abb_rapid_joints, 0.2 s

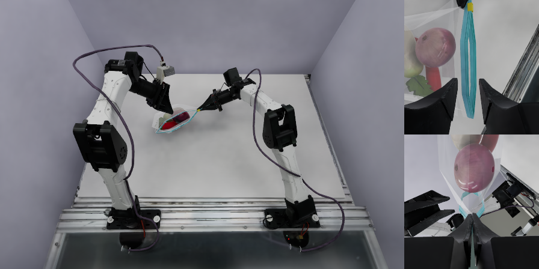R joints 22 146 128 -44 -67 70, 430 49 144, -18 92 -35, -58 -38 -71, 2. L joints -4 112 113 -78 47 34, 374 168 216, 10 -74 -66, -73 -51 46, 31. Camera -117 43 856, 50 0 -86, -1 -100 0
T_ROB_R: MoveAbsJ [21.7,145.7,127.9,-44.4,-66.8,69.7], vmax, fine, tool0;
T_ROB_R: g_MoveTo 2.3;
T_ROB_L: MoveAbsJ [-4.4,112.1,112.7,-77.6,46.9,34.5], vmax, fine, tool0;
T_ROB_L: g_MoveTo 30.8;

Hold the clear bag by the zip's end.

T_ROB_R: MoveAbsJ [21.7,145.7,127.9,-44.3,-66.8,69.9], vmax, fine, tool0;
T_ROB_R: g_MoveTo 0.0;
T_ROB_L: MoveAbsJ [-11.3,102.1,104.6,-64.8,35.5,29.9], vmax, fine, tool0;
T_ROB_L: g_MoveTo 29.9;
